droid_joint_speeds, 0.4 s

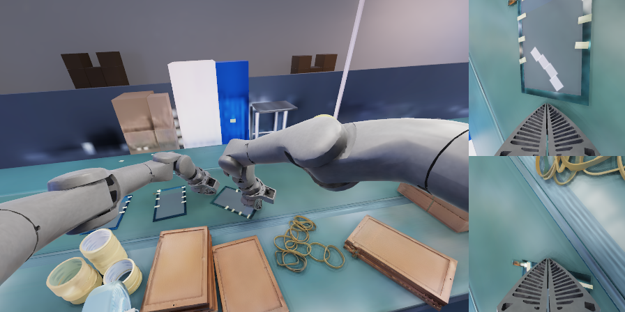R joints 15 15 -132 -38 -89 60 0, 505 -55 10, 39 -24 -89, -79 41 -46, 0. L joints 7 28 79 -45 21 -10 -37, 618 161 8, 50 -24 -83, -73 40 -56, 0. Base. Camera -115 26 632, 87 3 -50, 1 -100 -4

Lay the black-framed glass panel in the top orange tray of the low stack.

[0.05, -0.05, 0.04, -0.12, 0.06, 0.03, 0.09, 1.00, 0.00, 0.03, 0.00, -0.06, 0.00, 0.02, -0.01, 1.00, 0.000, 0.000, 0.000]
